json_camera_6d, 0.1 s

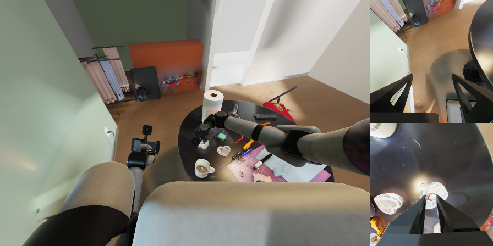R 109 113 752, 1 71 71, -79 -42 44, 22. L -203 111 680, -13 -9 99, 98 15 14, 89. Base. Camera 668, -1 -70 -72
{"right": {"position": [0.109, 0.113, 0.752], "rotation": [-0.607, 0.568, -0.556, -0.795, -0.423, 0.435], "gripper": 0.022}, "left": {"position": [-0.203, 0.111, 0.680], "rotation": [0.163, -0.984, -0.071, 0.978, 0.151, 0.145], "gripper": 0.089}, "base": [0.000, 0.000, 0.000]}

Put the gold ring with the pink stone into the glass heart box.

{"right": {"position": [0.111, 0.118, 0.760], "rotation": [-0.608, 0.568, -0.555, -0.793, -0.423, 0.438], "gripper": 0.012}, "left": {"position": [-0.203, 0.111, 0.680], "rotation": [0.163, -0.984, -0.073, 0.978, 0.151, 0.145], "gripper": 0.089}, "base": [0.000, 0.000, -0.001]}
